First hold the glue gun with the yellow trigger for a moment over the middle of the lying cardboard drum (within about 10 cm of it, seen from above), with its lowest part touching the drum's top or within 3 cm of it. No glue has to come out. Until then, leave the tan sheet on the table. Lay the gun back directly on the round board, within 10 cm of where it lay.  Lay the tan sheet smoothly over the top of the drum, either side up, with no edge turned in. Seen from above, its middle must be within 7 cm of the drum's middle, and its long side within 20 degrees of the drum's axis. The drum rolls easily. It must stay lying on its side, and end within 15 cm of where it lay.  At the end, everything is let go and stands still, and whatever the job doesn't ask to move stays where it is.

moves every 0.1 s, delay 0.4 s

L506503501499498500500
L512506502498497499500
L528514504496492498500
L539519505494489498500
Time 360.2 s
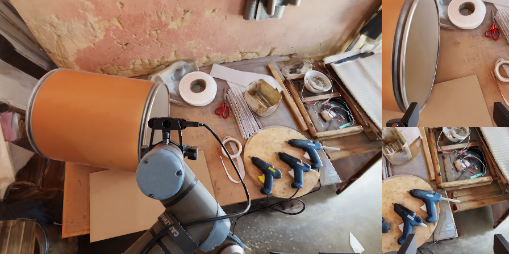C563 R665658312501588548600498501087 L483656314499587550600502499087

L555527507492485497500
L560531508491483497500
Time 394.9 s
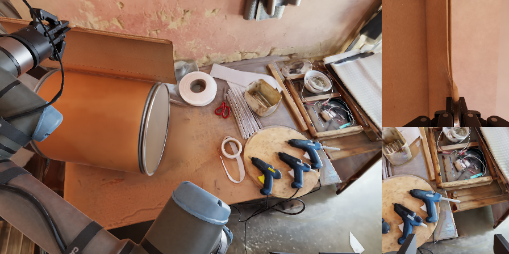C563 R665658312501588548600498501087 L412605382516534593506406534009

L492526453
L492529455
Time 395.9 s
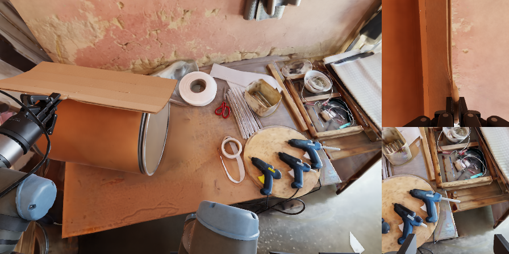C563 R665658312501588548600498501087 L405630340516534593506406534009

L496540478
L497538482
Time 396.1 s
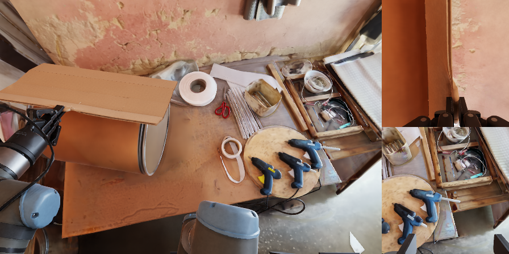C563 R665658312501588548600498501087 L404639336516534593506406534009

L498536488
L499532495
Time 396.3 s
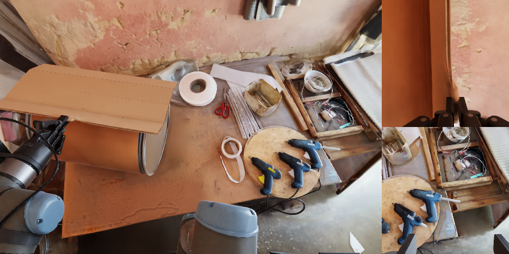C563 R665658312501588548600498501087 L404648333516534593506406533009

L499529499
L500521501
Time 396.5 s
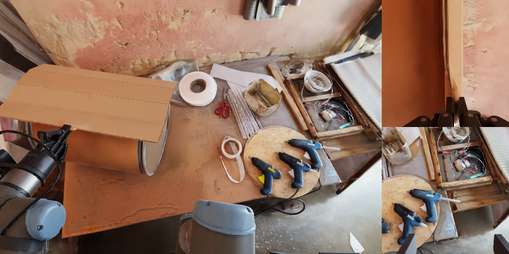C563 R665658312501588548600498501087 L403655329516534593506406533009

L500514501
L500506500
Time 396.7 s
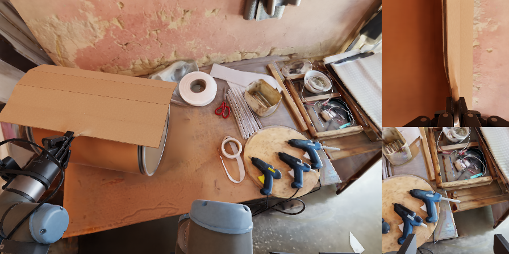C563 R665658312501588548600498501087 L403661327516534593506406533009

L500503500
hold
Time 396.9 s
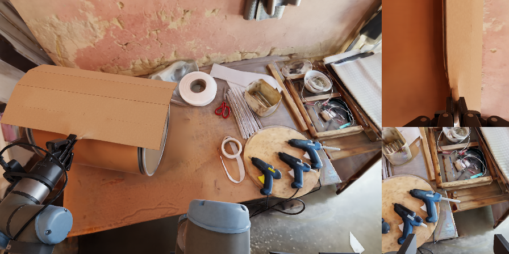C563 R665658312501588548600498501087 L403666327516534593507406533009

hold
hold
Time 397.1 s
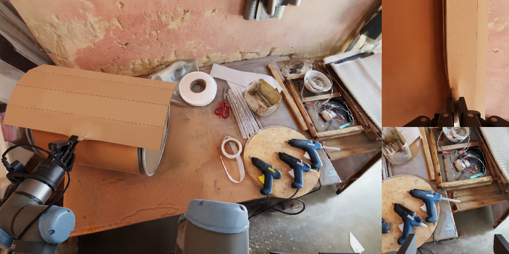C563 R665658312501588548600498501087 L403668327516534593507406533009

L500501499500500499521
L500500499500500499521
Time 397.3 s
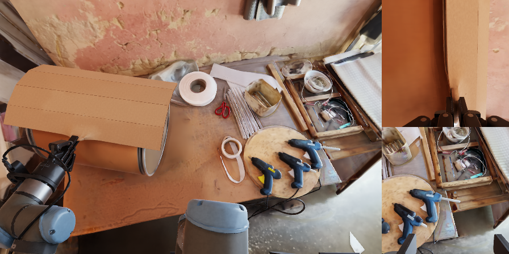C563 R665658312501588548600498501087 L403668327516534593506406533009

L499497495500500500524
L497494491500500501513
L495485478500500500512
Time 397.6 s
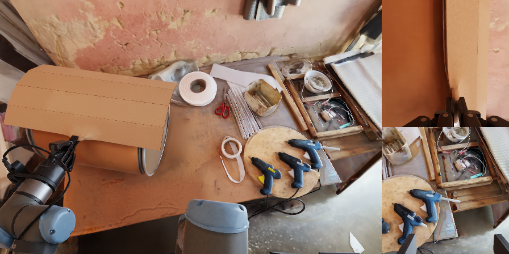C563 R665658312501588548600498501087 L403668327516534593506406533009

L494479469500500500509
L494475464500500500516
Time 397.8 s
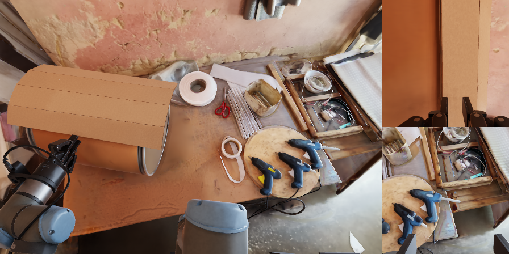C563 R665658312501588548600498501087 L403669327516534593505406533020

L495477466500500501508
L496482475500500501510
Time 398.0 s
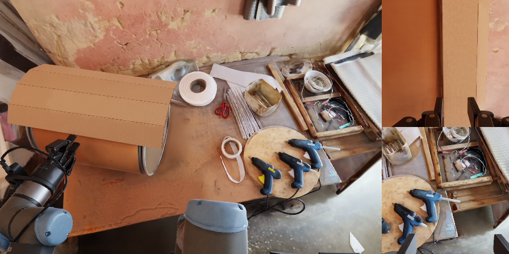C563 R665658312501588548600498501087 L402667325516534593506406533033

L497488483
L499495493
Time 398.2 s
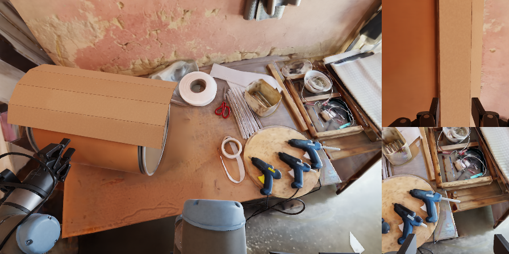C563 R665658312501588548600498501087 L401664320516534593505406533042

L500498497
hold
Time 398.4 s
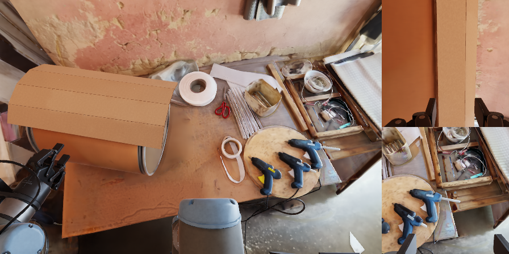C563 R665658312501588548600498501087 L400659312516534593506406533050

hold
hold
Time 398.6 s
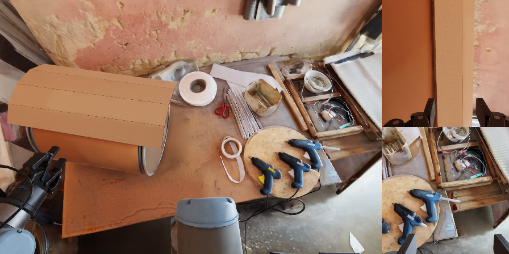C563 R665658312501588548600498501087 L400657310516534593506406533053

hold
hold
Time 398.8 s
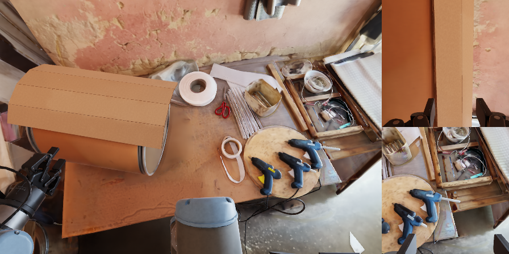C563 R665658312501588548600498501087 L400657310516534593506406533053

hold
hold
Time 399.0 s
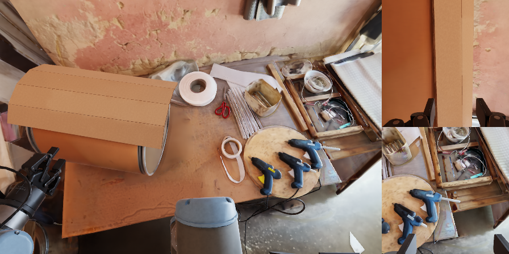C563 R665658312501588548600498501087 L399657310516534593506406533053

hold
hold
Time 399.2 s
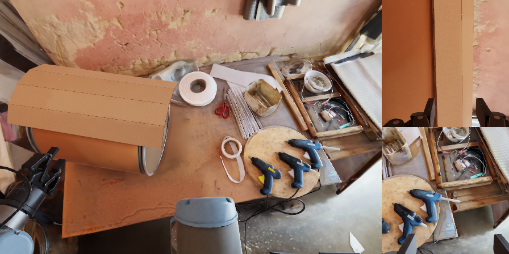C563 R665658312501588548600498501087 L399657310516534593506406533053

hold
hold
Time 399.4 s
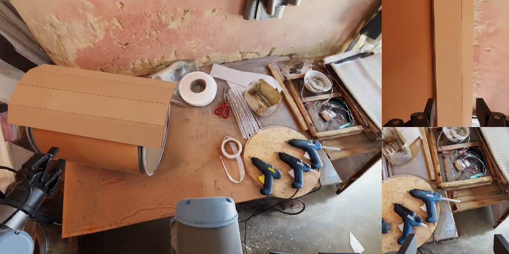C563 R665658312501588548600498501087 L400657310516534593506406533053

hold
hold
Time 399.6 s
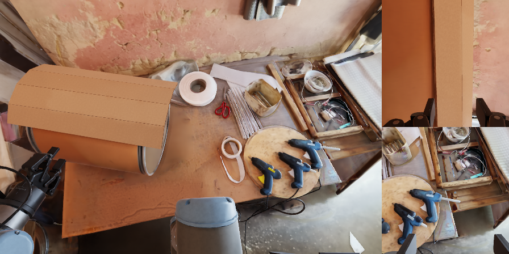C563 R665658312501588548600498501087 L400657310516534593506406533053

done
